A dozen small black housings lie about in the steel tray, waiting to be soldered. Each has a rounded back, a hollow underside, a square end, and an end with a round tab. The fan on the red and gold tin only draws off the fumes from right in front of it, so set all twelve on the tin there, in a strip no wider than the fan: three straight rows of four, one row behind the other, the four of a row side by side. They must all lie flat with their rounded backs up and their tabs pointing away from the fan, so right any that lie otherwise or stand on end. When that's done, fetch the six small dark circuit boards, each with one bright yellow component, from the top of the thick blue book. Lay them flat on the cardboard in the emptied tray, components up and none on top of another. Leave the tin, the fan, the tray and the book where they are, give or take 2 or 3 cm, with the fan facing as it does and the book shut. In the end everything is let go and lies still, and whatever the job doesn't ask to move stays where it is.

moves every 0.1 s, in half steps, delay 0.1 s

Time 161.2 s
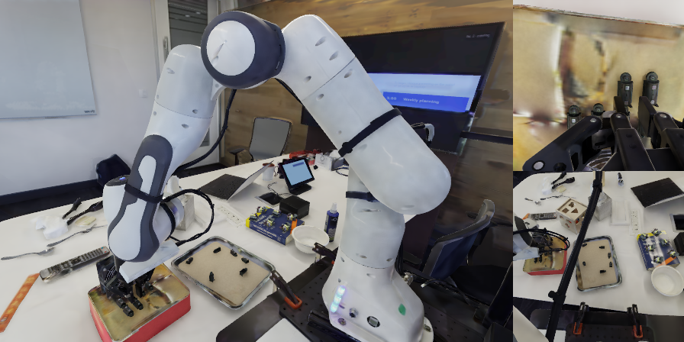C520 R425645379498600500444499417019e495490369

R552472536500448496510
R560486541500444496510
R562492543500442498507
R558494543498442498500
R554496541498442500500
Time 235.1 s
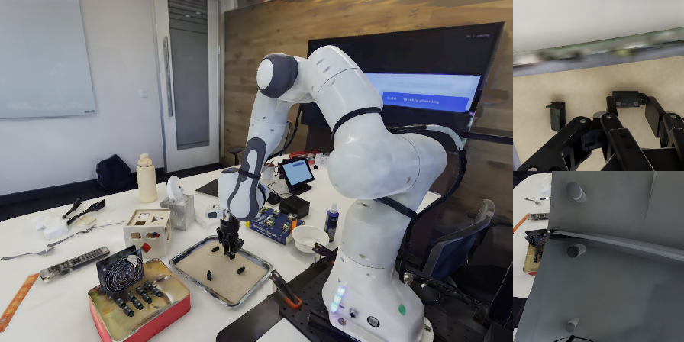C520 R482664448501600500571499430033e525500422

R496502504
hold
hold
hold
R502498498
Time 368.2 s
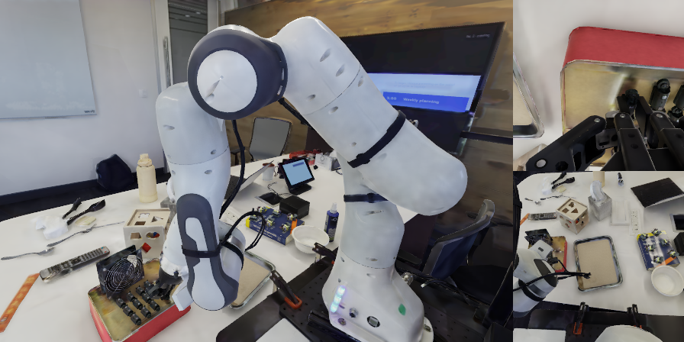C520 R442650385467591524441500419014e491497348

R502500496
R504498498
R504496500
R504496500
R502496500
R502496500
R502494500
R502494500
R502494500
R502494500
R502496500
R504496500
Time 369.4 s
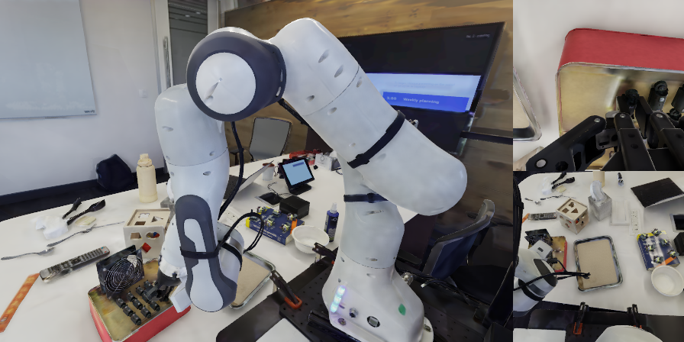C520 R441650384468592523441500419014e490498348

R504498500
R504498500
R504500500
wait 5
R500498500502500502514
R500498500502500502506
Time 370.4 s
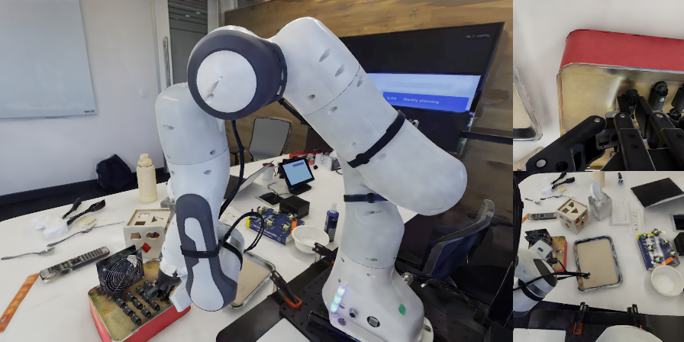C520 R442650384468592523441500419014e491497348

R500498500502500502506
hold
hold
hold
R498498504
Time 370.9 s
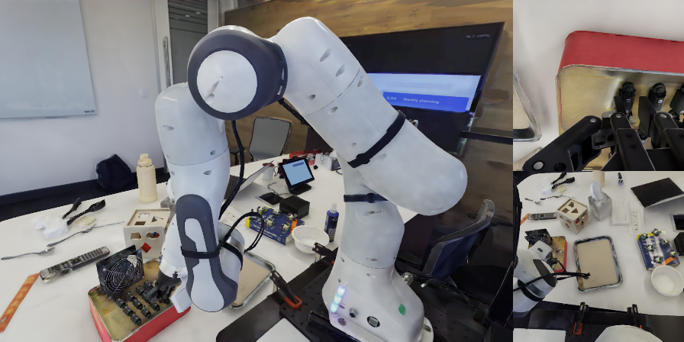C520 R442650383468592523441500419019e491497348

R498500504
hold
hold
hold
R500494502
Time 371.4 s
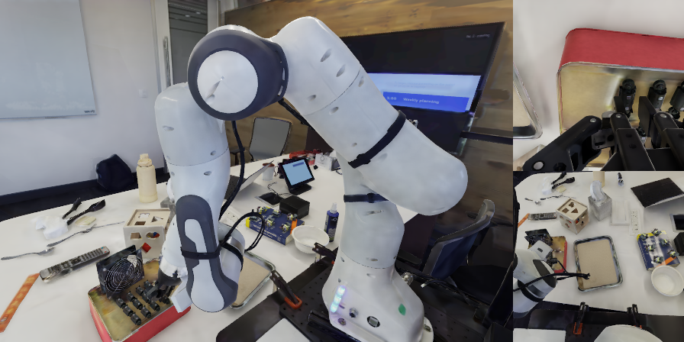C520 R442649384467591524441500419019e491497347

R500484502
R502460506500502498500
R504438508
R519438531496510494500
R537450552494516490500
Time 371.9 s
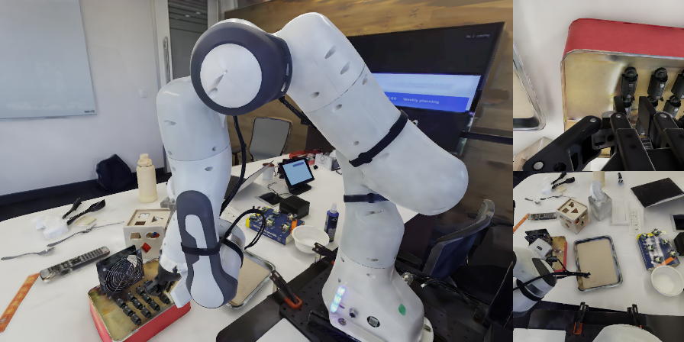C520 R441644386466591525439500421019e493494349

R545464566492520490500
R550476576492520490537
R552484580490520490537
R550490582489518488534
R537492556490512490524
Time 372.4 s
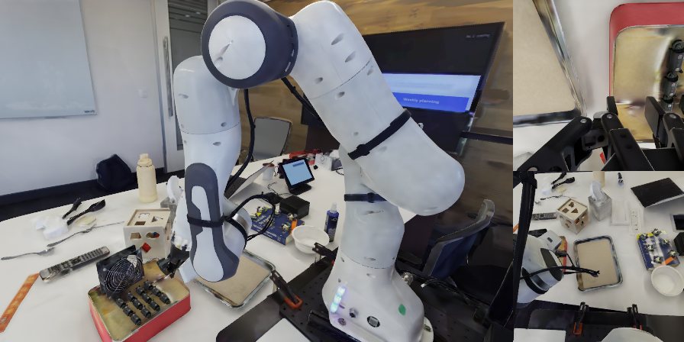C520 R450640401473592527428500430042e496487357

R535492556490512492515
R535492556490512492505
R541494566490516492500
R530496549490512492500
R531496553490512492500
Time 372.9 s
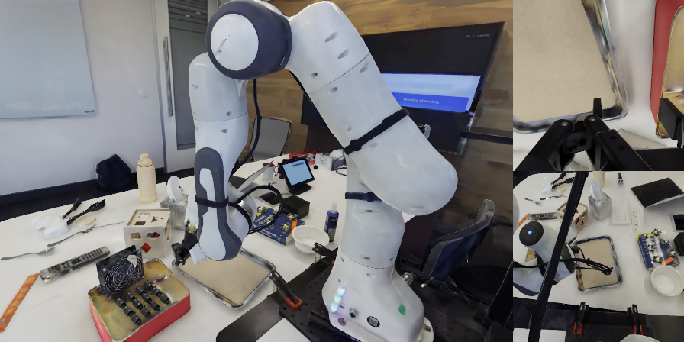C520 R457639414479594527421501438057e499485368

R531496557488514495500
R535496566488516495500
R522496551488512495500
R521496555488512495500
R519498559488514497500
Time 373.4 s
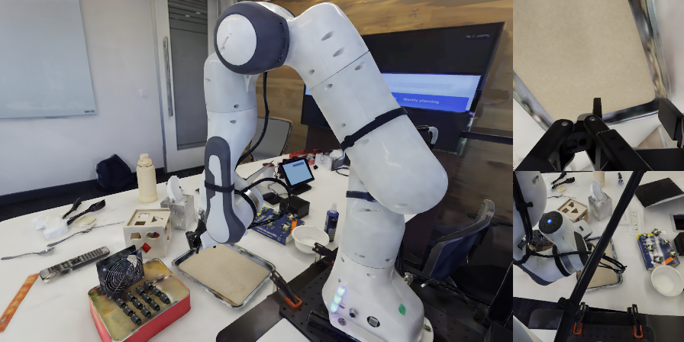C520 R465639426485595526415501447057e502483378

R523500569488516497500
R515500553490510496500
R517500559490512496500
R519500563488512497500
R523500573488516497500
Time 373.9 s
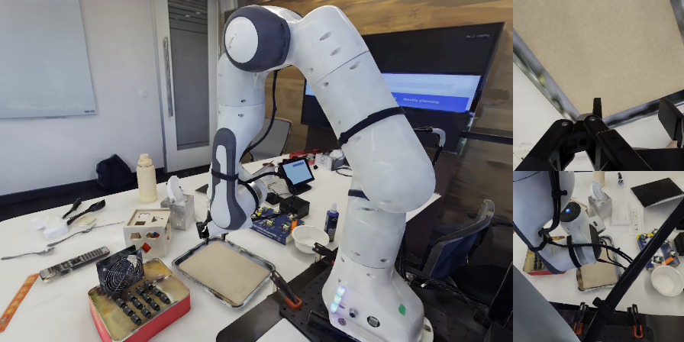C520 R471639438489596524410500457057e507482387

R517500559490510496500
R519500565490510496500
R519500565490512496500
R524502575488514497500
R515500561490508496500
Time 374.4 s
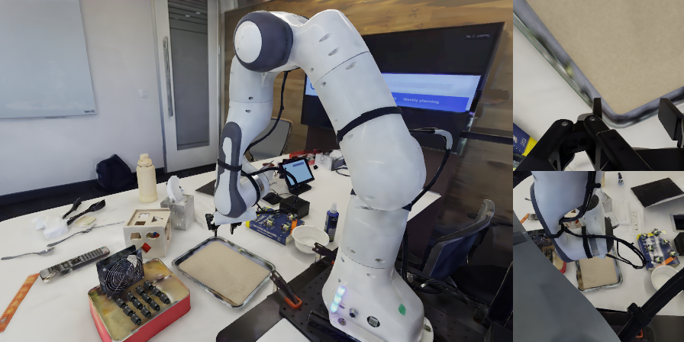C520 R477640450493598521405500468057e512482396

R519502567490508498500
R521504571490510496500
R528506581488512497500
R519506565490508496500
R519510571490508498500
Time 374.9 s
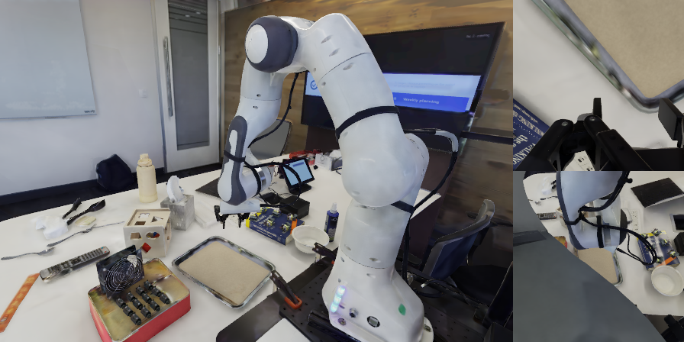C520 R484639463496598517402500479057e518482403

R521516573490510498500
R526520583490512498500
R517518567490508498500
R519520573490508498500
R520520577488510499500
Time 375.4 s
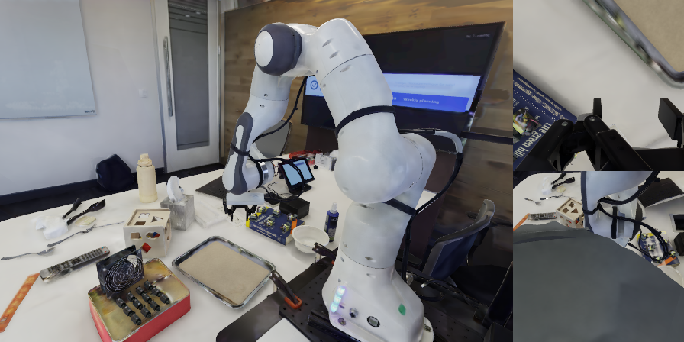C520 R490639475498599514401500488057e524484410

R524522587488514501500
R517520569490510500500
R519522573490510500500
R522524575488512501500
R524526585488514501500
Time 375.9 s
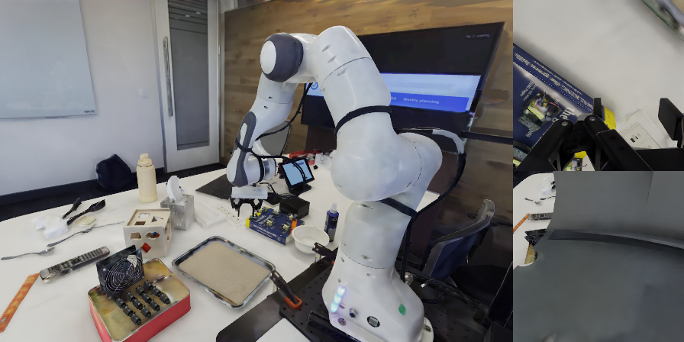C520 R497641487500599510400501499057e528488416

R515522571490508502500
R515524569490510502500
R511526560490510502500
R511526558488510503500
R509524554490508502500
